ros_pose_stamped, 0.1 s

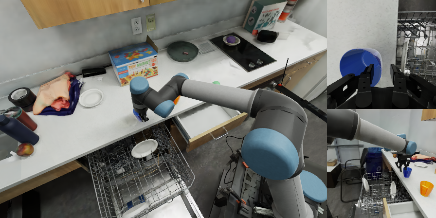R 770 -11 72, 13 -10 -99, -80 57 -16, 32. Camera 438 382 810, 27 -53 -80, -89 -45 0
pose: {position: {x: 0.7703, y: -0.0111, z: 0.0720}, orientation: {x: -0.456, y: 0.886, z: -0.073, w: 0.037}}
gripper: {position: 0.0317}

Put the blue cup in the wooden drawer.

pose: {position: {x: 0.7699, y: -0.0141, z: 0.0705}, orientation: {x: -0.454, y: 0.887, z: -0.072, w: 0.036}}
gripper: {position: 0.0319}
